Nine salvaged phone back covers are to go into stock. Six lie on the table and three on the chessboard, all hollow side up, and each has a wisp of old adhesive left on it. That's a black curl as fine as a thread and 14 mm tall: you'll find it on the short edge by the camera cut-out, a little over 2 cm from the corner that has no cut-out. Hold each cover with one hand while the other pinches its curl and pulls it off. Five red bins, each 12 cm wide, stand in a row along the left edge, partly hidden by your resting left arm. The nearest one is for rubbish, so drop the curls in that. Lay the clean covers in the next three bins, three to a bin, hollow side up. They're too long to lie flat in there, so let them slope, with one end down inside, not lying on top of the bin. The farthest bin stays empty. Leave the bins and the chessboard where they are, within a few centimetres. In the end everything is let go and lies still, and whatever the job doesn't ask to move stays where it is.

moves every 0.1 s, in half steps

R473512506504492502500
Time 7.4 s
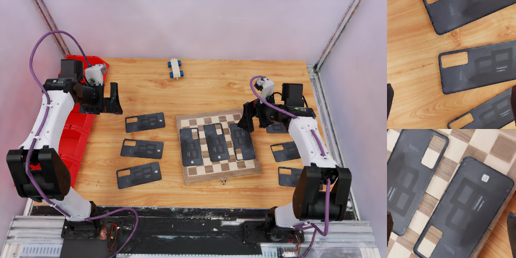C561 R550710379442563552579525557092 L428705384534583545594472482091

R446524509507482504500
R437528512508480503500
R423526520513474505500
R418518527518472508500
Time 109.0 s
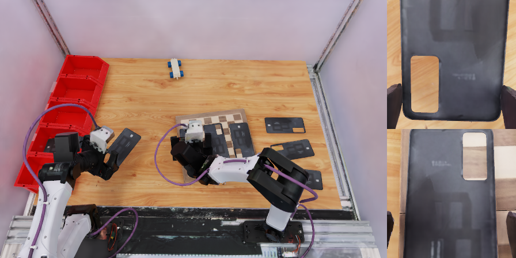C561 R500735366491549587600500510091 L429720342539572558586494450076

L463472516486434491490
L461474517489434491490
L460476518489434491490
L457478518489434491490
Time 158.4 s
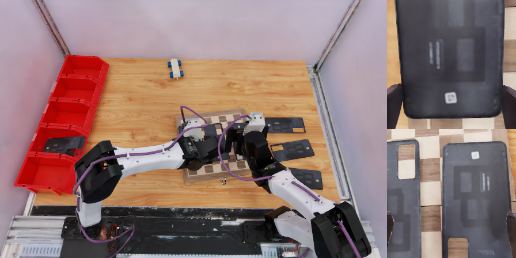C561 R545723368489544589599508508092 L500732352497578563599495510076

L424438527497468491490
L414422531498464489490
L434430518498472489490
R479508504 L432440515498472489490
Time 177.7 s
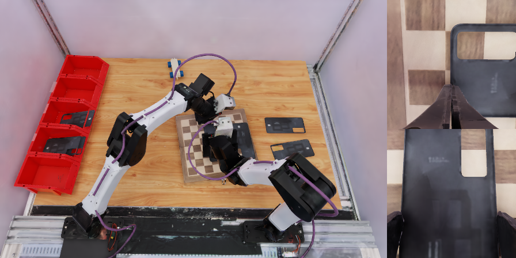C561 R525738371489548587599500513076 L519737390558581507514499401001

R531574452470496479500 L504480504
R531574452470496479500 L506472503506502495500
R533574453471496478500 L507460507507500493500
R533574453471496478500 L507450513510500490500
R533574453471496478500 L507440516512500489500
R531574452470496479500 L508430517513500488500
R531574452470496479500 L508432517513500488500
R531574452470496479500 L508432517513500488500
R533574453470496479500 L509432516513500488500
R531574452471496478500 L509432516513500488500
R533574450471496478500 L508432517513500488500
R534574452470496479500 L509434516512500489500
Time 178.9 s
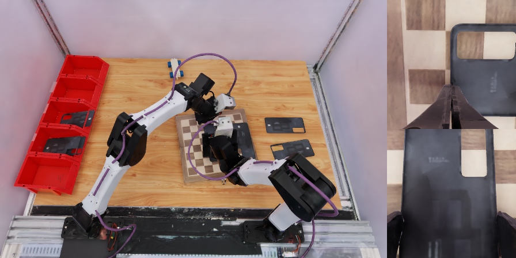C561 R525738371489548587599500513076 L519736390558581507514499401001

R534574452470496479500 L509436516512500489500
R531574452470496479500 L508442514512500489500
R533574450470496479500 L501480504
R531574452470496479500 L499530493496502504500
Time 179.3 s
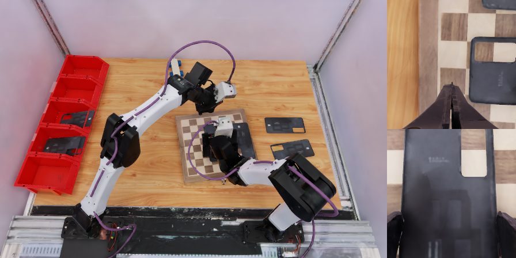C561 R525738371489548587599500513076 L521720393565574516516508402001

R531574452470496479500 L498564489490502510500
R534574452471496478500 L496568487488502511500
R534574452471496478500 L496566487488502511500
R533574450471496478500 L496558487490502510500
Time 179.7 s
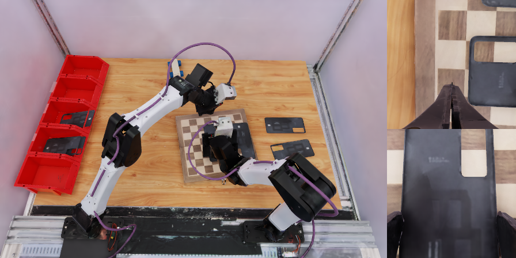C561 R525738371489548587599500513076 L521725393563576514515506401001

R533574453470496479500 L496538490493500507500
R531574452470496479500 L497512494
R531574452470496479500 L500492500
R533574453470496479500 L500488500
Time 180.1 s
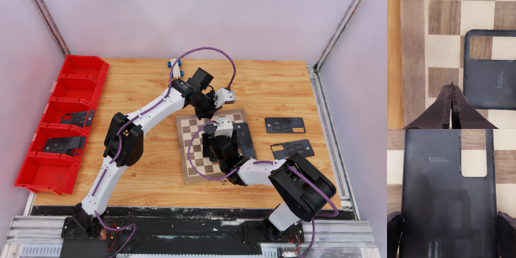C561 R525738371489548587599500513076 L520730392561578512515503401001

R534574452471496478500 L500488500
R533574450471496478500 L500488500
R531574452470496479500 L500488500
R533574453470496479500 L500488500
R533574450470496479500 L500488500
R533574450470496479500 L500490500
R533574453470496479500 L500490500
R522550468481498485500 L482488495501494499500
R512526483490498493500 L465486489500490500500
R507518488493500496500 L461484490501488499500
R506514492494500497514 L451466494506482495500
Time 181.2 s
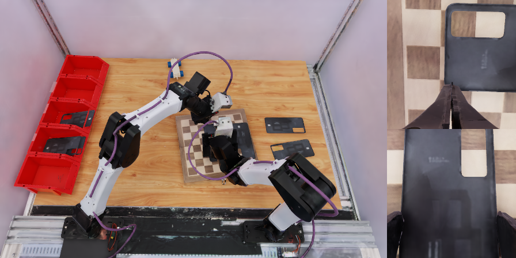C561 R525738371489548587599500513076 L515732387559580510517500401001

R502506496496500498500 L439462499507474493500
R497498500500500500500 L419466496506468495500
R497498500500498500489 L445468508507474493500
R494486505504500504495 L446472509507474493500
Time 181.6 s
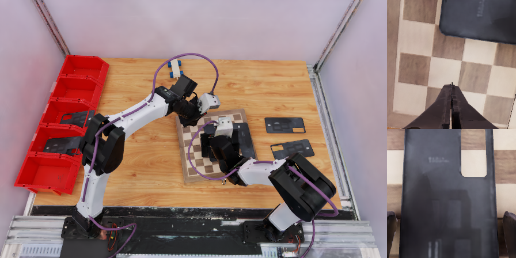C561 R525738371489548587599500513083 L504728384557580516528500404001

R490476512510500507500 L443478504507472493500
R488464519512502510500 L421488489503470497500
R488464519512502510500 L439484499504474496500
R484450526518502513509 L443474507507474496500
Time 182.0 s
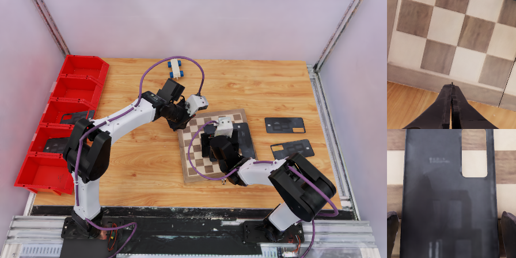C561 R525738371488548587599500513084 L494727380555581522538499408001

R481436532523502516509 L440478504507472496500
R478422537528504521506 L421490489503470497500
R480428535525504518500 L438490495503474497500
R485418528526504519500 L438482501504474496500
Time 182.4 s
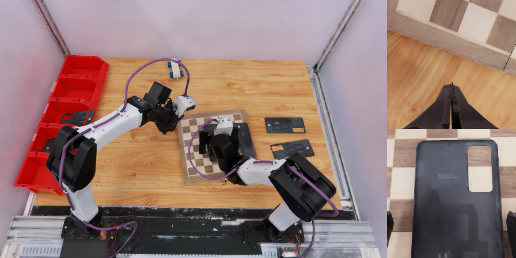C561 R523734374487543589599504513092 L483725377552581528549499413001

R491410522526504519500 L436484499506474497500
R492398518528504521500 L418494486501470499500
R494408517526504519500 L435492495501474499500
R508438517518512516500 L438488495503474500500
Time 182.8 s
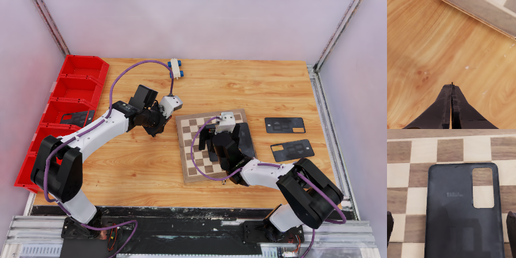C561 R522727375485536592599508513092 L473723374548581534558499419001

R522468518509520516500 L435492492501474499500
R533484521504526516500 L416502480499470501500
R531486518502524514500 L432498489499474501500
R540490520500528514500 L432494489499476501500
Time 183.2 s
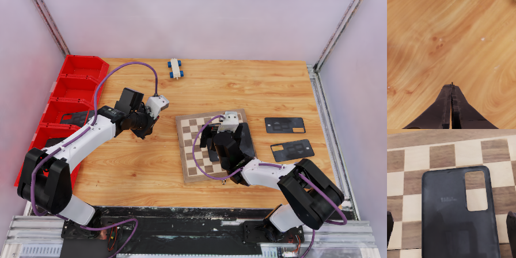C561 R524726376489536593599512507092 L463721372544580540568499426001

R550494522497532514500 L430498483497476503500
R559496525495538515500 L412508470493470504500
R547490521498532513500 L429508476494476503500
R549490520497532511500 L430504478494476503500
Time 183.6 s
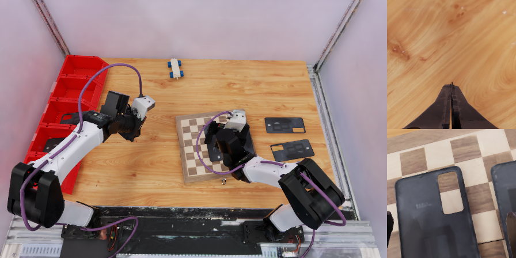C561 R531728377499539592598516494092 L452719369539580544575499434001

R553490519495532513500 L429506476494476503500
R566488523494538514500 L411510469491470503500
R552486520497532511500 L430508475491476503500
R552486517497532511500 L433504475494478503500
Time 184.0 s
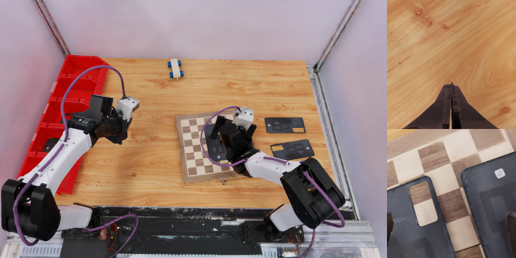C561 R538729379510544589596519480092 L441718365534581548583499444001

R555484517495532510500 L430508472491478503500
R566484521494538511500 L415512465490474504500
R555482517495532510500 L433510472491480503500
R555486515495532510500 L437508471491482503500
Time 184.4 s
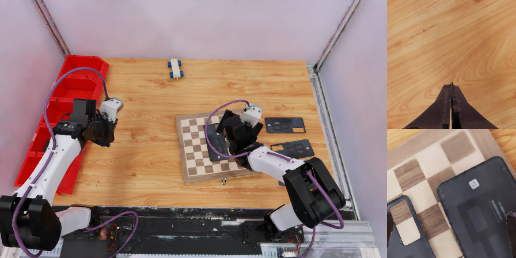C561 R544728381519549585592522467092 L430717362526582551590499456001

R558492512493532510500 L433510469491482503500
R569492515493538510500 L418512462490478501500
R556490513496530507500 L437510468492484500500
R553492510494530508500 L443510468492488500500
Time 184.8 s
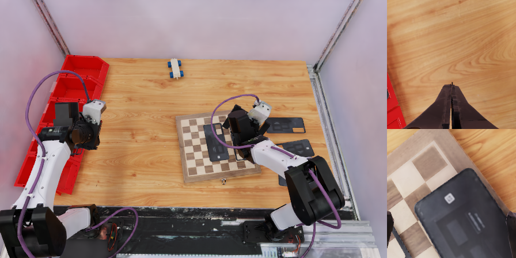C561 R551728383528554580586524454092 L418716358518583553595500469001

R556492510494532508500 L443514468490488498500
R567490516493538510500 L428514464490484498500
R556490513496530507500 L446512471493488498500
R555494509494530508500 L447512470493490498500
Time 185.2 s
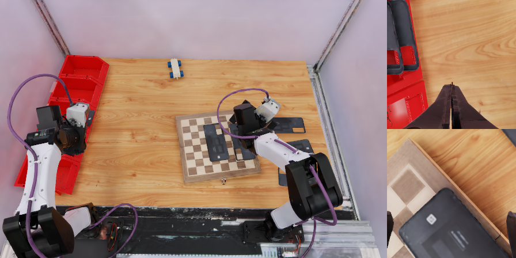C561 R559728385536558573578525442092 L407716354511584554598500480001

R555494506491530508500 L444514470492490497500
R566492512490536510500 L426514465492484497500
R553490510494528508500 L446512474493488498500
R551496505494528508500 L451512477494490497500
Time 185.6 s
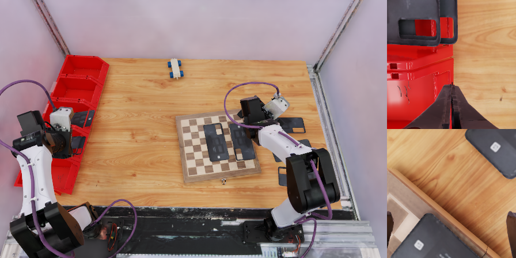C561 R566728386543563565568524431092 L397716349505585553600500491001

R549498503491528508500 L447510478494490497500
R559494510490534510500 L426510473496484496500
R549492509493528510500 L443510482496488496500
R549494503493528510500 L448522488496492496500
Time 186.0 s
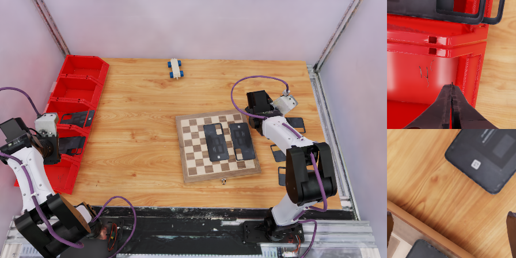C561 R573728388549567556558523422092 L387718344499586550600500502001

R550498500491528511500 L448532491497494497500
R558498506490532512500 L435544489500490497500
R575500510485540514500 L439564491501492499500
R582502508482546516500 L458580499
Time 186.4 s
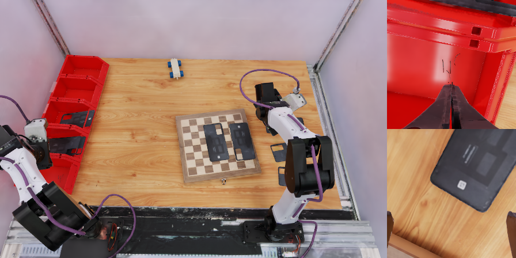C561 R582728390553572544544521413092 L378724341496587548599499510001

R582510506481550518500 L477576505
R578518498478552518500 L483560511504506499500
R563536488478550518500 L484534515506506500527
R547544483480546516500 L490520515506504500527
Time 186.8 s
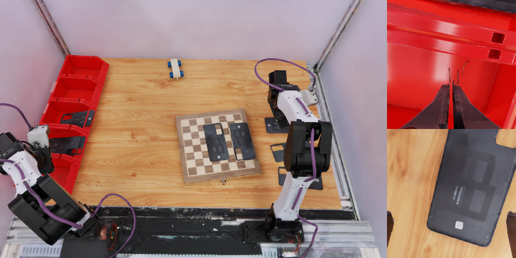C561 R593732394556579525521515403092 L376731341496587548600500509014

R532544478483540514500 L494514514504504499523
R522538480484532512500 L497516508
R518526484487524509500 L500516506
R515520486491520508500 L501516504
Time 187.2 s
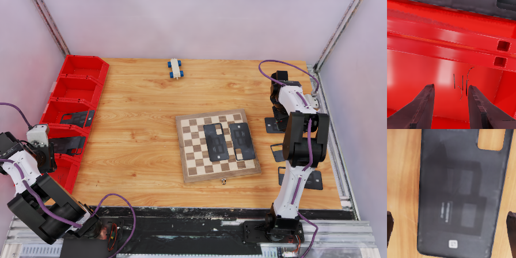C561 R595739393554584511507508401092 L376731342495587549600500509026

R515516486493516507500 L503516503
R513514488491514505500 L503510503
R512512489493512504500
R512512492493510504500
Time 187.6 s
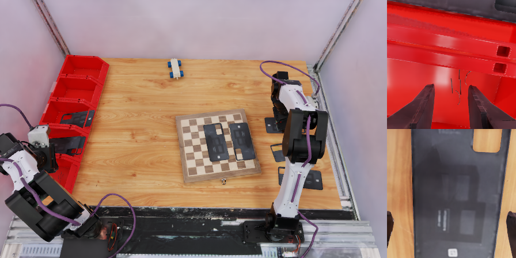C561 R596742392552585506503505400092 L376733342497587550600499508026

R510512488491508505500
R510508490493506504500
R510502490496506504500
R510496490497506503500
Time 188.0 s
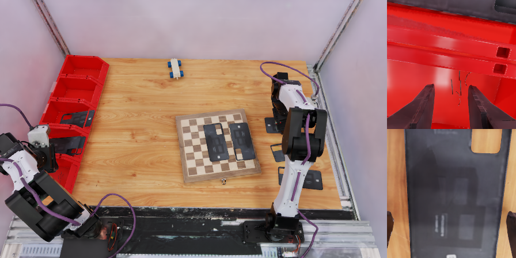C561 R596744392550586504502503400092 L376733342497587550600499507026

R509494492
R512492492
R510492493
R510494493
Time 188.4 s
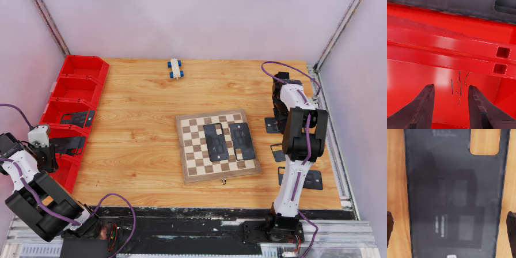C561 R597744392550587503500503400092 L376733342497587550600499507026

R506496495
R502498496
hold
hold
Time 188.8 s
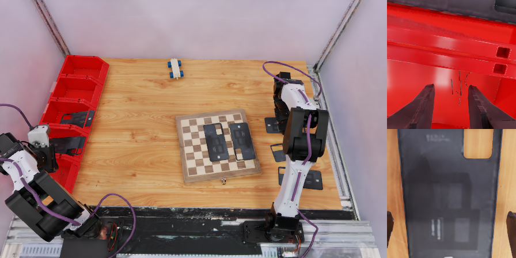C561 R597744391550587502499502400092 L376733342497587550600499507026

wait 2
L504478499
L507454499
L534420501
L555386509504498502500
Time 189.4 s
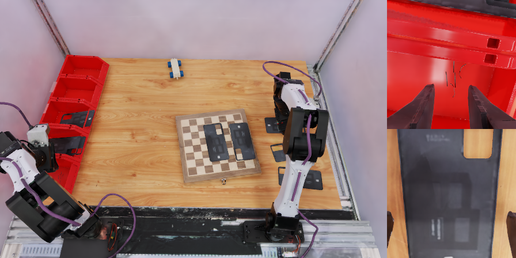C561 R597743391550587502499502400092 L378729342499587549600497507026

L580400510506498503540
L595432505504494502540
L598470496499490496540
L565490491496488496527
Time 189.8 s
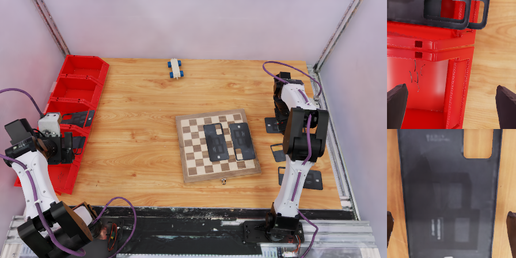C561 R597743391550587502499502400092 L392717345500584554600499502074

L561502489496484496523
L564506492497484497511
L584504499500486497500
L561496501503488500500
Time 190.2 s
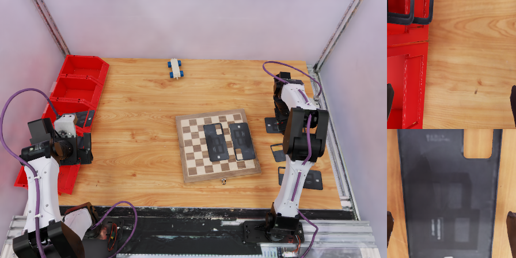C561 R597743391550587502499502400092 L405718345503585553600496501091

L552496503504482502500
L555500506504480502500
L573502508504484502500
L552498512507484502500
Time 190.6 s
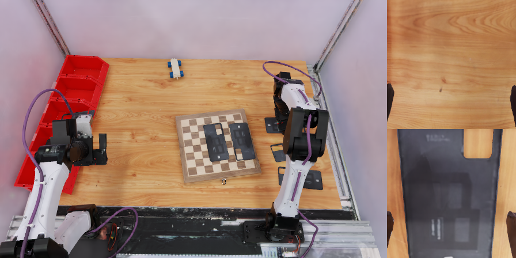C561 R597743391550587502499502400092 L417719344504586551600495500091

L546494517510480502500
L550496519513478502500
L571496521513482502500
L553496519513482502500
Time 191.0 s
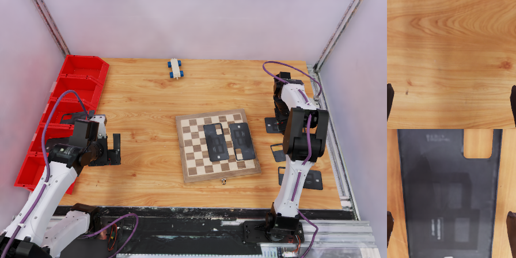C561 R597743391550587502499502400092 L428720344505585552600494501091

L549498523513478502500
L551496526514478500500
L573496528514482500500
L554492526514482500500
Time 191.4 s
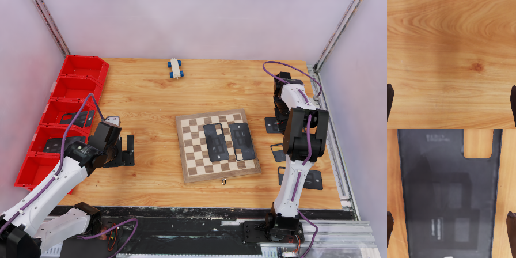C561 R597743391550587502499502400092 L438723344503586551600495502091

L555484533517480498500
L564474539521480496500
L585472541523484495500
L568472538521486496500
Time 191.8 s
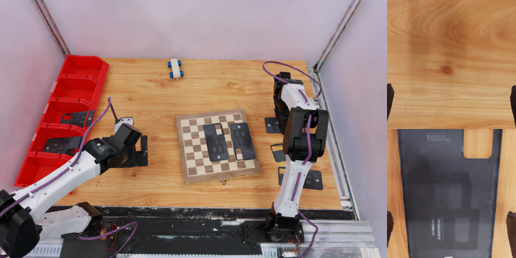C561 R597743391550587502499502400092 L449724345501586551600496504091

L565472538523482495500
L569472539523482495500
L589472540521484494500
L570474536521486494500
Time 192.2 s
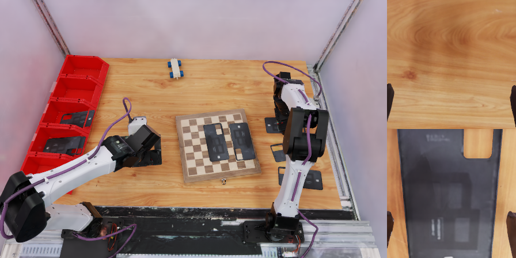C561 R597743391550587502499502400092 L460725346500585553600496506091

L568474535521486494500
L572474534521486494500
L592474534521488494500
L573476531519488494500
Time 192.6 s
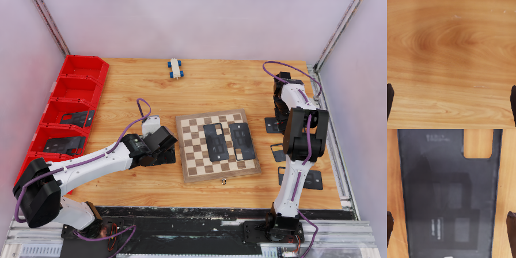C561 R597743391550587502499502400092 L471726348500583555600494508091

L570478531519488494500
L574474532521488494500
L594474533521490494500
L573478525519490496500
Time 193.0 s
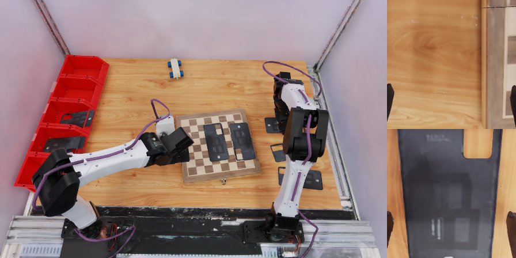C561 R597743391550587502499502400092 L482726350501582557599493509091

L570480525519490496500
L571476526519488496500
L588476527519490496500
L566480521517490498500
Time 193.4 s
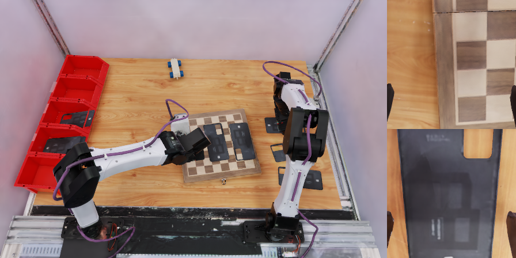C561 R597743391550587502499502400092 L495726352502580560599490510091

L560484518516490499500
L560482518516490499500
L583478524517490498500
L563482518516492499500
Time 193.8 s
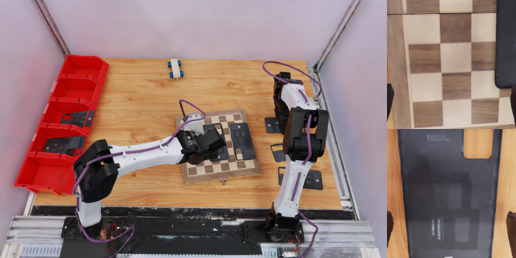C561 R597743391550587502499502400092 L507727353503579561599488511091

L558490515514492503500
L558492515514492506500
L573492519514492506500
L558494515513494505500
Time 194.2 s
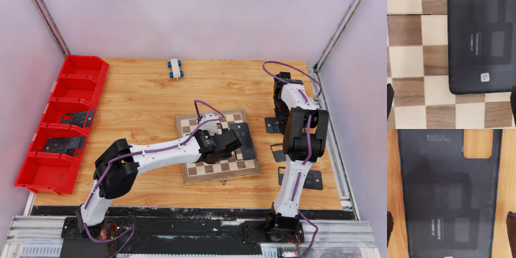C561 R597743391550587502499502400092 L518729355503578562599488512091

L536504510508494509500
L521506508508494512500
L525504512508494509500
L521508508507496510500
